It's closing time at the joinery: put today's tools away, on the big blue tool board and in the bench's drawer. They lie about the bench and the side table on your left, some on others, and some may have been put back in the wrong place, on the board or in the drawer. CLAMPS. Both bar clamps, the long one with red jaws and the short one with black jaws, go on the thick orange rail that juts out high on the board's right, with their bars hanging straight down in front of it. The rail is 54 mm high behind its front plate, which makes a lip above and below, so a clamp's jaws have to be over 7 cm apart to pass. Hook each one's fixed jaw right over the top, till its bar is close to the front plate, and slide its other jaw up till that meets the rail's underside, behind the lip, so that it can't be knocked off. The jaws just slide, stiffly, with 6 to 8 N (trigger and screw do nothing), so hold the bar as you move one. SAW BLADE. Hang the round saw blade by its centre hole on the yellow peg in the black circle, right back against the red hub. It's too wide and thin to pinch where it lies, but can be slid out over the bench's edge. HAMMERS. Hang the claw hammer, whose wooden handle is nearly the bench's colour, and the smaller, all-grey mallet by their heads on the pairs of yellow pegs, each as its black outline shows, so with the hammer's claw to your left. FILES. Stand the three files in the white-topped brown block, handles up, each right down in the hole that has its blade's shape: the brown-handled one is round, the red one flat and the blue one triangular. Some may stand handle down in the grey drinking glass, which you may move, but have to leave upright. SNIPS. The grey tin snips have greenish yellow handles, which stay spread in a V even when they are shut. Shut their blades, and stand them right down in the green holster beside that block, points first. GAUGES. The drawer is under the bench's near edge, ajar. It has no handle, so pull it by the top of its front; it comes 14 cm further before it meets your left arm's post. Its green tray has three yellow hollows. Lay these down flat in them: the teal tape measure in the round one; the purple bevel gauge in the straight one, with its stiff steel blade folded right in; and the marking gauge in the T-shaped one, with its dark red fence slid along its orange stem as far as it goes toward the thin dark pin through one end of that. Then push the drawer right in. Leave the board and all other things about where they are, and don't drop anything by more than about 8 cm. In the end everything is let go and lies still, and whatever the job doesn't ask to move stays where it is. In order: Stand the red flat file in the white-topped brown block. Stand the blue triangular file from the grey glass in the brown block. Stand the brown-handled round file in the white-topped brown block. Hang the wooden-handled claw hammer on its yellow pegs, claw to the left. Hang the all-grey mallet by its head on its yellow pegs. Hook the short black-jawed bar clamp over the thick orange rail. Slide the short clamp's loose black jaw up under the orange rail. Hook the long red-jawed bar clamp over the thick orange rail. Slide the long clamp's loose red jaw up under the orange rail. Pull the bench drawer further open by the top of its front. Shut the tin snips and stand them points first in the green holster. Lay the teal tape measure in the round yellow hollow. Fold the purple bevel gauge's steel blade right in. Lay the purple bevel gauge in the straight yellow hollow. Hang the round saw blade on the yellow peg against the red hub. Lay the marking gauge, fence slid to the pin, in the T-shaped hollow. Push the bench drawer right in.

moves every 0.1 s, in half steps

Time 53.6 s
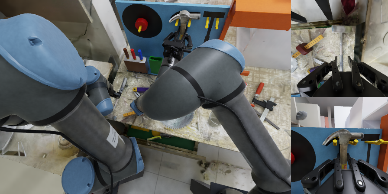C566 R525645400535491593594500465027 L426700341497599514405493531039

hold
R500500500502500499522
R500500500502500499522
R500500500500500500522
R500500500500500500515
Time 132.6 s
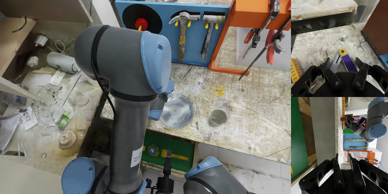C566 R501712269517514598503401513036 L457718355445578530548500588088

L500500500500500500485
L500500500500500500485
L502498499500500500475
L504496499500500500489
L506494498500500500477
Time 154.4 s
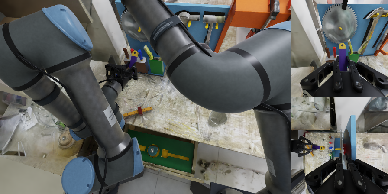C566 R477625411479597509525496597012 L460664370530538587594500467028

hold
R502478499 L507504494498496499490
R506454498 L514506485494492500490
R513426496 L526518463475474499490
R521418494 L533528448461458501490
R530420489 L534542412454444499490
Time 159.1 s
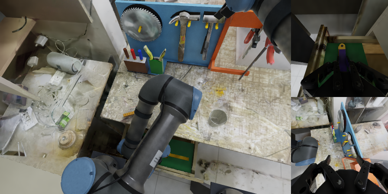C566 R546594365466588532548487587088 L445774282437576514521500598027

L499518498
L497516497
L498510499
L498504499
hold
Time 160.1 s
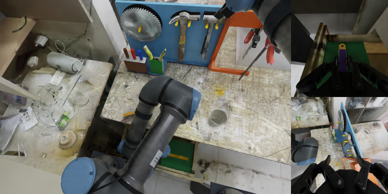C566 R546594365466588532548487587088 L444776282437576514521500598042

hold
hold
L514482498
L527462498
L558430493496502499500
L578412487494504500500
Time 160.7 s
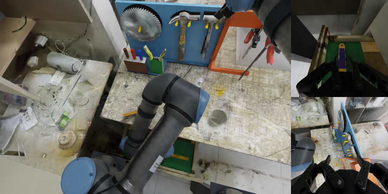C566 R546594365466588532548487587088 L451768281437576513522502598042

L587394470483508499500
L578388454473510500500
L552378443451520496500
L531372445437528492500
L509366483444542481500
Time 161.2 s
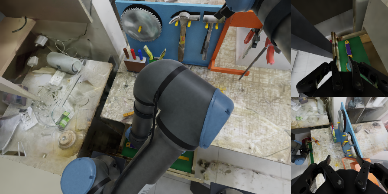C566 R546594365466588532548487587088 L464741270440580496537531588042

L504364520459546475500
L498374563476550468500
L502384583482548468500
L503400606485546465500
L505410615483544463500
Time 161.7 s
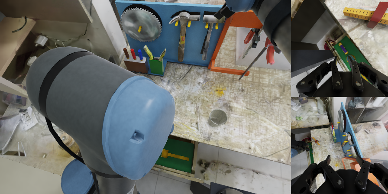C566 R546594365466588532548487587088 L464714286461592499574532559042

L503422622485544457500
L504424624488546453500
L499434613493542456500
L500440602497538461500
L497458572500528471500
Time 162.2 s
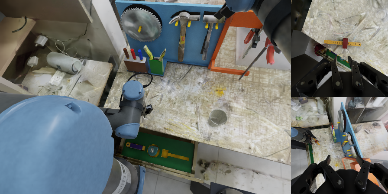C566 R546594365466588532548487587088 L464699312493600499595507529042

L499468552502520479500
L499486523501510489500
L499494511
hold
hold
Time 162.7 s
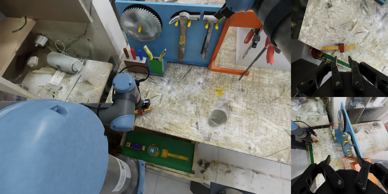C566 R546594365466588532548487587088 L464696316500600500597500523042

hold
L498524509
L496548516
L496564516
L497562511
L500552506
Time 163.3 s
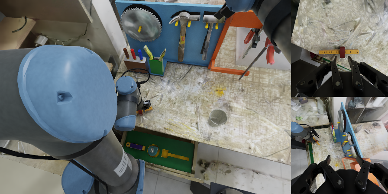C566 R546594365466588532548487587088 L464707319500600500597500523042

L499542502
L500522500
L500508500
hold
hold
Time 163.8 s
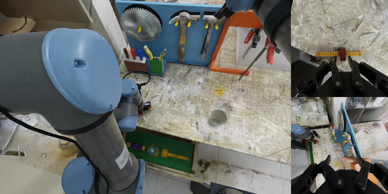C566 R546594365466588532548487587088 L463711319500600500597500523042

hold
hold
L500500500500500500460
L500500500500500500460
L500500500500500500461
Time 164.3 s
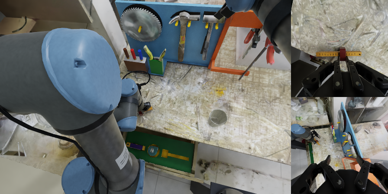C566 R546594365466588532548487587088 L464711319500600500597500523021

L500500500500500500478
L503480497500496500480
L508462493499494502480
L534456461500474506480
L556468429500458513490
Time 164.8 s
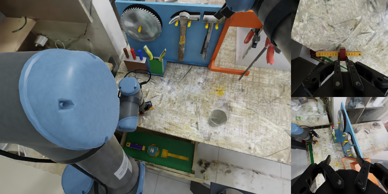C566 R546594365466588532548487587088 L467705315498600499595503532021

L574482398503440511490
L574490392505438511490
L575496390505436511490
L577496393502440512490
L577504393502440512490
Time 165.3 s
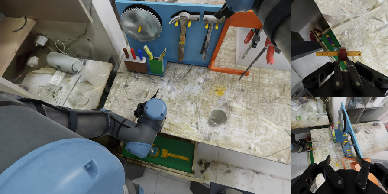C566 R546594365466588532548487587088 L485703291489599498568509573021

L577510393501440510490
L562530400506440498490
L550542410508440485490
L528556439508456479490
L516556464507470481490
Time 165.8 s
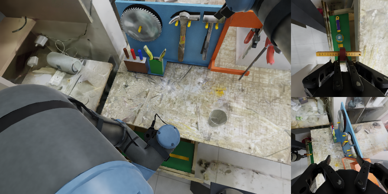C566 R546594365466588532548487587088 L497711272496600499531502595021

L505548488503488491490
L500538494503492495490
L500526500
L498520499
L498510501
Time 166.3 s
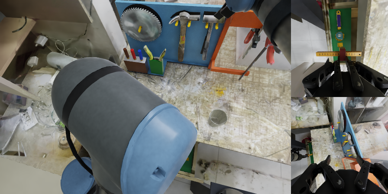C566 R546594365466588532548487587088 L497718270500600501527500596021

L498504501
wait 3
L503500510
L505502517
L508500527
L506500527
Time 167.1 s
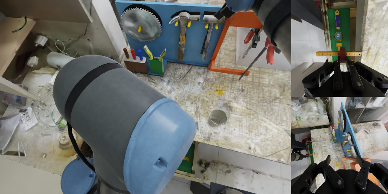C566 R546594365466588532548487587088 L498718274500600500527500596021

L508500535
L513500542
L513500544
L512498540
L506498525
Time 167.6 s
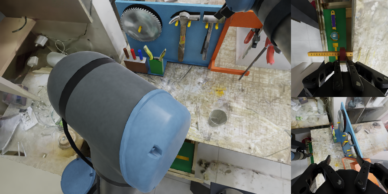C566 R546594365466588532548487587088 L500718282500600500527500596021

L503498511
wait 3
L502500506
L503500511
L504500513
L502500514
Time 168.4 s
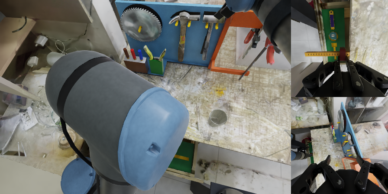C566 R546594365466588532548487587088 L501718284500600500527500596021

L500500508
L502500506
L501500504
L501500504
L501500504
L501500504
L501500504
L501498504
L501498504
L501500504
hold
L501500504
L501498504
L501498504
L496500480
L492502459
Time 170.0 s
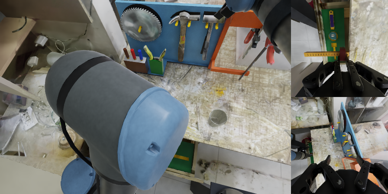C566 R546594365466588532548487587088 L501718283500600501527499596021

L487526443500474500490
L488548447498446501490
L494568466498422501490
L501570481498418501490
L503574495500416500490
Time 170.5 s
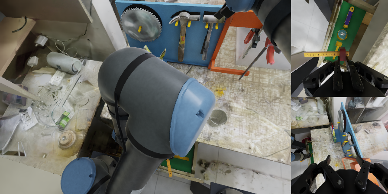C566 R546594365466588532548487587088 L500730275500600500479500598021

L502574493500416500490
L502574493500414500490
L502574493498414501490
L496582495498414501490
L493590496498416501490
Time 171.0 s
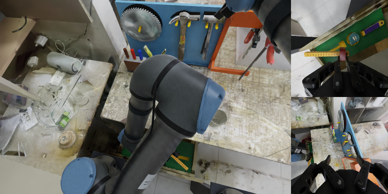C566 R546594365466588532548487587088 L500748274500600500422500562021

L484598496501424502490
L480600498501432502490
L480580498500450500490
L485558498500464500490
L494528500500484500490
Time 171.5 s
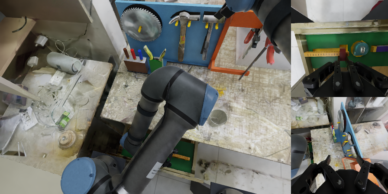C566 R546594365466588532548487587088 L497765274500600500403500524021

L496514499
hold
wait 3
L497510497
L496520493500502500490
L496524495
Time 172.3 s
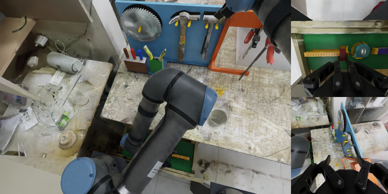C566 R546594365466588532548487587088 L496768273499600500403499523021

L499520496
L500516500
L500516500
L500518500
L500518500
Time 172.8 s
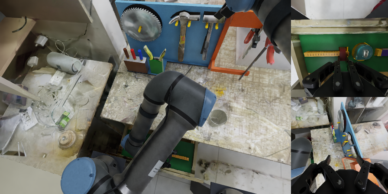C566 R546594365466588532548487587088 L496772273500600500403499523021

L500518500
L500516500
L500516500
L500514500
L500510500
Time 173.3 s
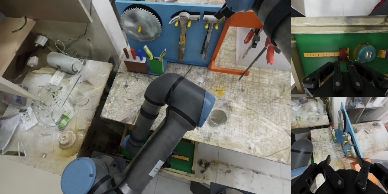C566 R546594365466588532548487587088 L496776273500600500403499523021

L501504502
hold
hold
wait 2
L502500499500500500514
L502500499500500500511
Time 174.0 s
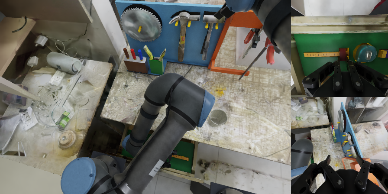C566 R546594365466588532548487587088 L496776273499600500403499523025

L502500499500500500511
hold
hold
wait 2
L502476499
L504454499
